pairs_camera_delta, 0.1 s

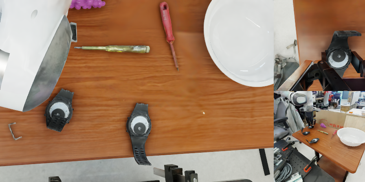R -186 -79 687, -27 13 95, 96 -3 28, 49. Camera 719, 27 -12 -96

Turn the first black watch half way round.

position x=-3 y=+1 z=+6 rotation rx=+0.1 ry=-0.1 rz=+0.1 grip=-40
